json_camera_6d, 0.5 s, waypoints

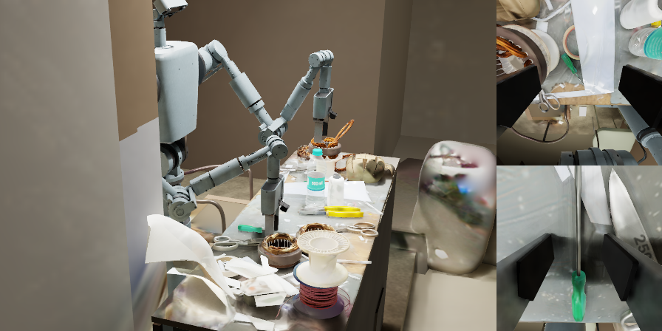R 79 216 1985, -1 94 34, -29 33 -90, 52. L 282 -116 2289, -3 93 37, -33 34 -88, 88. Camera 902, 0 -94 -34
{"right": {"position": [0.079, 0.216, 1.985], "rotation": [0.958, 0.109, -0.266, -0.287, 0.326, -0.901], "gripper": 0.052}, "left": {"position": [0.282, -0.116, 2.289], "rotation": [0.942, 0.146, -0.302, -0.334, 0.337, -0.880], "gripper": 0.088}}

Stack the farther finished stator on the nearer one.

{"right": {"position": [0.176, 0.138, 1.923], "rotation": [1.000, 0.001, 0.010, 0.009, 0.341, -0.940], "gripper": 0.052}, "left": {"position": [0.280, -0.114, 2.288], "rotation": [0.942, 0.147, -0.301, -0.334, 0.337, -0.880], "gripper": 0.088}}
